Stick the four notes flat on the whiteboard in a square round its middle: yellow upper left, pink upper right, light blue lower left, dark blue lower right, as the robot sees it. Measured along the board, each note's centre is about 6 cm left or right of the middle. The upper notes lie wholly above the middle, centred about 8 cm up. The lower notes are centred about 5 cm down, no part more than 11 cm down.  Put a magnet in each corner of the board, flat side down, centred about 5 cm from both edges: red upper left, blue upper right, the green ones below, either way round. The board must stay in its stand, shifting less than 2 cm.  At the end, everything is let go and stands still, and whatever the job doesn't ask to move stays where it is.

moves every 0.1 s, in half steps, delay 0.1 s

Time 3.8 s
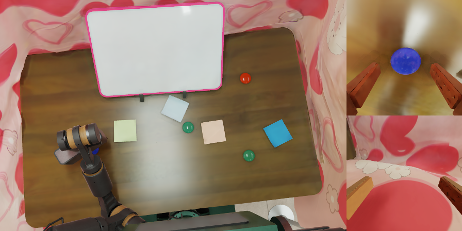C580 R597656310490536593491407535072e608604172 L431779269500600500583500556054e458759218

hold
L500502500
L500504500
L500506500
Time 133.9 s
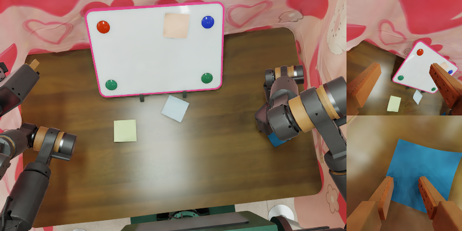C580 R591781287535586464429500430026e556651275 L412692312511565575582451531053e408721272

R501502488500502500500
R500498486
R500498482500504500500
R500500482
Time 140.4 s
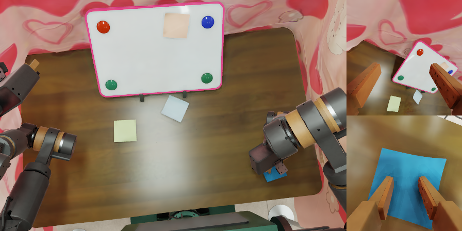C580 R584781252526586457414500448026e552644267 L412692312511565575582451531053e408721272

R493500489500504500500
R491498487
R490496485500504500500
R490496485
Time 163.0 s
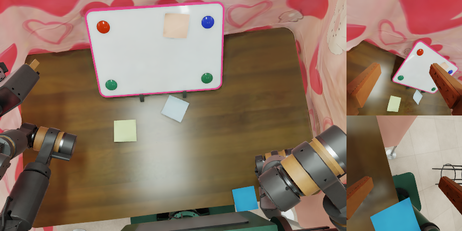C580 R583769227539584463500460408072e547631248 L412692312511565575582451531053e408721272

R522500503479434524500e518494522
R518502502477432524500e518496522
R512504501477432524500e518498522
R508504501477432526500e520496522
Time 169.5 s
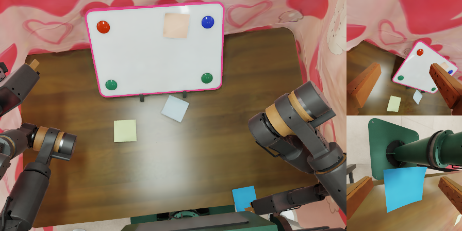C580 R566775222456586476414452485072e550663274 L412692312511565575582451531053e408721272

R498504498
R498506496
R496506496
R496504498500502502500
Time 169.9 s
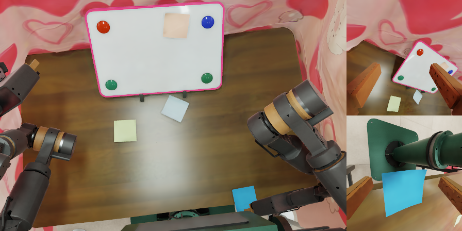C580 R565776221455586476414451486072e550665275 L412692312511565575582451531053e408721272

R496504498
R498504496
R498504498
R496504500
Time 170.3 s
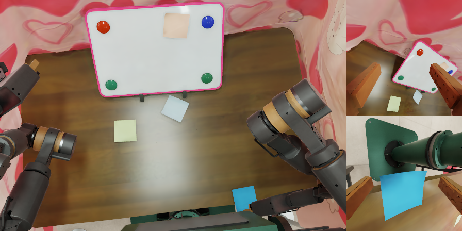C580 R565776221454586476414450487072e550667276 L412692312511565575582451531053e408721272

R496504500
R496504500
R496506500
R496506500
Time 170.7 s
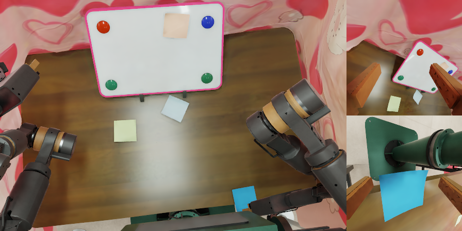C580 R564777221454586477414450487072e550668276 L412692312511565575582451531053e408721272

R496504500
R496504500
hold
R498504500
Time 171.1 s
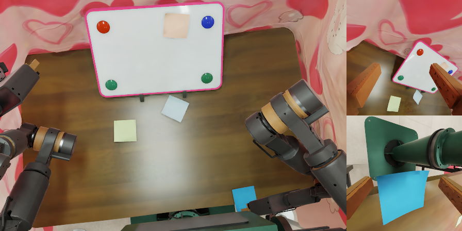C580 R564778221454586477414450487072e549668276 L412692312511565575582451531053e408721272

R496504500
R496504498
R496504500
R496504500
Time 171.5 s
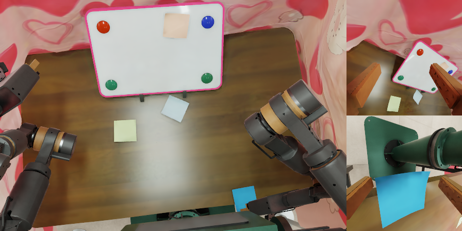C580 R563779221454586477414450487072e549669275 L412692312511565575582451531053e408721272

R496504500
R496504500
R496504500
R496506500
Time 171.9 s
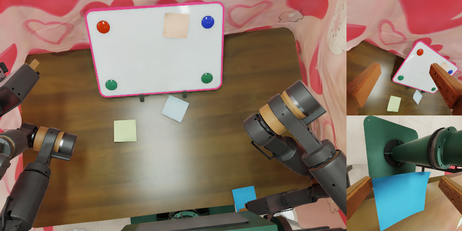C580 R562780221454586477414450487072e549669275 L412692312511565575582451531053e408721272

R496504498
R496504498
R494504499
R494504499
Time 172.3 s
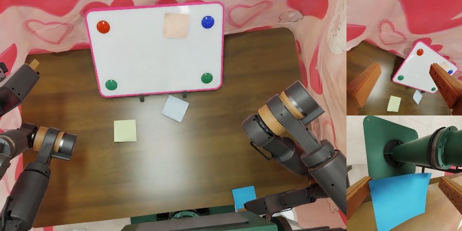C580 R561781221454586476414450487072e548670275 L412692312511565575582451531053e408721272

R496504500
R496504500
R496504500
R494504499
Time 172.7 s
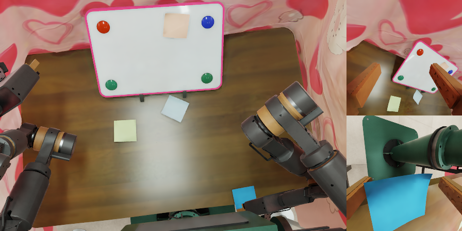C580 R561781221454586477414450487072e548670274 L412692312511565575582451531053e408721272

R494504497
R496504498
R496504500
R496504500
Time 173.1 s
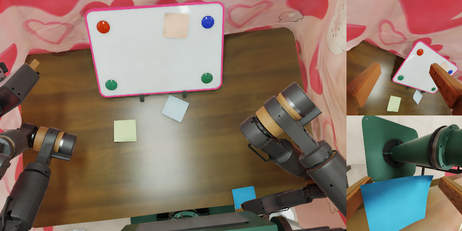C580 R560782220454586477414450487072e547670274 L412692312511565575582451531053e408721272

R496504500
R496504500
R496504500
R496504500
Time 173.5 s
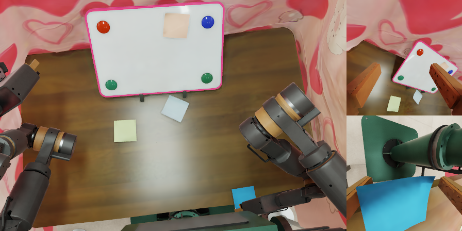C580 R559783220454586477414450487072e547671274 L412692312511565575582451531053e408721272

R496504500
R496504500
R496506498
R496506498
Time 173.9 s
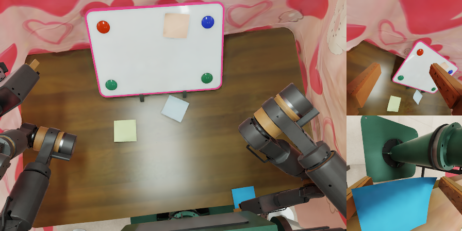C580 R559784220454586477414450487072e546671273 L412692312511565575582451531053e408721272

R496502500
R498502500500500498500
R498506500502500496500
R496506500502500496500
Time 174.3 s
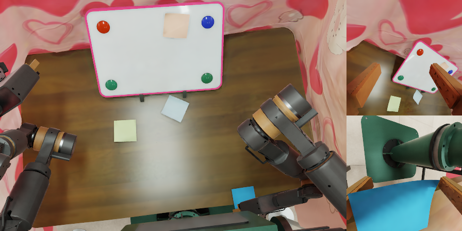C580 R558785220455587477413452487072e545671272 L412692312511565575582451531053e408721272

R498504498500500496500
R500504500501500494500
R500506500501500492500
R500502500501500488500
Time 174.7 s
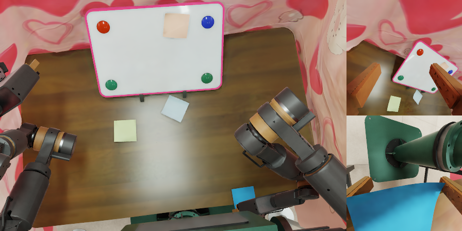C580 R558786220460589478411456486072e543667269 L412692312511565575582451531053e408721272

R504500500502500486500
R504500502504500486500
R504498502503500488500
R500498500501500494500
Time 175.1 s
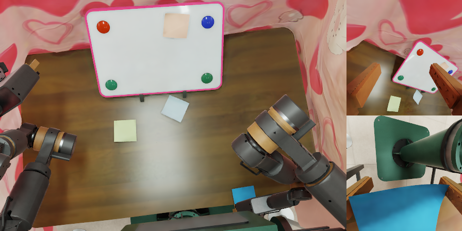C580 R560786220469593480407466485072e541661264 L412692312511565575582451531053e408721272

R498500502500500498490
R500500500500500500490
R500500500500500500493
R500500500500500500493
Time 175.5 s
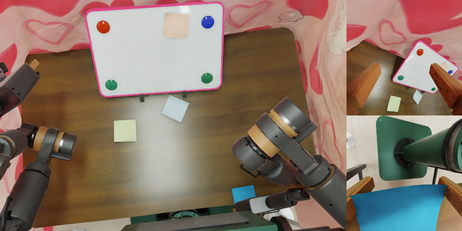C580 R559786220470593480407467486069e540659263 L412692312511565575582451531053e408721272

R498500500500500500493
hold
hold
hold
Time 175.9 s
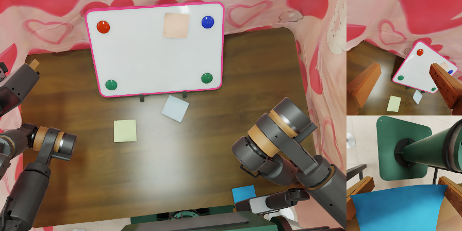C580 R560786220470593480407467486069e540658262 L412692312511565575582451531053e408721272

hold
R500494500
R500490500
R500484500
R500480500
R500468502
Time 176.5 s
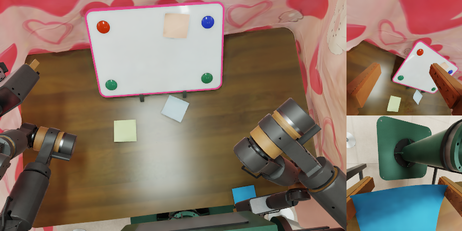C580 R559783221470593480407467485069e543652262 L412692312511565575582451531053e408721272

R500456502
R483438528
R468424553
R456420567
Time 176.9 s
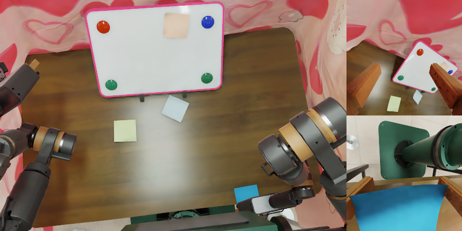C580 R558771224472594478406469485069e557635262 L412692312511565575582451531053e408721272

R454418563
R468450537
R480484514501502506490
hold
